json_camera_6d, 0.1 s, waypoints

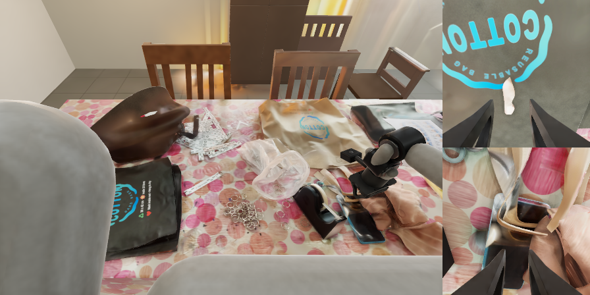R 426 142 672, 9 63 77, 94 -32 14, 22. L -401 158 643, 0 70 72, 3 72 -70, 34. Base. Camera 657, 0 -70 -71
{"right": {"position": [0.426, 0.142, 0.672], "rotation": [-0.334, -0.714, 0.616, 0.938, -0.316, 0.143], "gripper": 0.022}, "left": {"position": [-0.401, 0.158, 0.643], "rotation": [0.999, -0.022, 0.023, 0.032, 0.717, -0.696], "gripper": 0.034}, "base": [0.000, 0.000, 0.000]}

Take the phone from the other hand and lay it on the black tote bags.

{"right": {"position": [0.436, 0.171, 0.644], "rotation": [-0.337, -0.725, 0.600, 0.935, -0.332, 0.124], "gripper": 0.047}, "left": {"position": [-0.401, 0.159, 0.643], "rotation": [1.000, -0.027, 0.017, 0.031, 0.711, -0.703], "gripper": 0.036}, "base": [0.000, 0.000, -0.001]}
